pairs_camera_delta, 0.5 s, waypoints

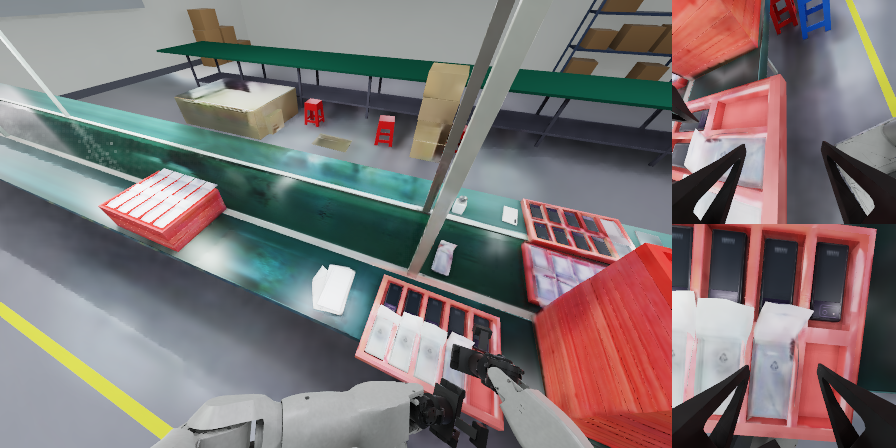R 409 423 710, 14 36 92, 94 23 -23, 79. L 347 534 642, 74 47 48, -38 88 -28, 88. Base. Camera 884, 0 -69 -72

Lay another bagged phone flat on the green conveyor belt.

R: position x=+0 y=+0 z=+0 rotation rx=+0.0 ry=-0.1 rz=+0.0 grip=+1 | L: rotation rx=+0.0 ry=+0.0 rz=-0.1 grip=+1 | base forward=+6 left=+17 turn_left=+0.0
